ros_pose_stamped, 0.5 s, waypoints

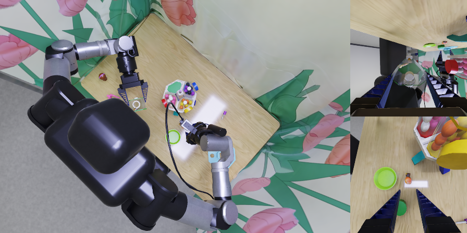R 271 -151 56, -6 50 -86, 99 11 0, 45. L 185 129 131, -51 -75 -42, 82 -57 2, 82. Camera 157 -153 1235, 9 8 -99, 68 -73 0
right_pose: {position: {x: 0.2706, y: -0.1512, z: 0.0562}, orientation: {x: -0.645, y: -0.719, z: -0.173, w: 0.194}}
right_gripper: {position: 0.0451}
left_pose: {position: {x: 0.1852, y: 0.1293, z: 0.1307}, orientation: {x: 0.747, y: 0.387, z: -0.474, w: 0.258}}
left_gripper: {position: 0.0821}

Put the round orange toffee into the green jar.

right_pose: {position: {x: 0.2697, y: -0.1412, z: 0.0415}, orientation: {x: -0.630, y: -0.733, z: -0.169, w: 0.195}}
right_gripper: {position: 0.0496}
left_pose: {position: {x: 0.1849, y: 0.1292, z: 0.1307}, orientation: {x: 0.748, y: 0.387, z: -0.474, w: 0.258}}
left_gripper: {position: 0.0416}
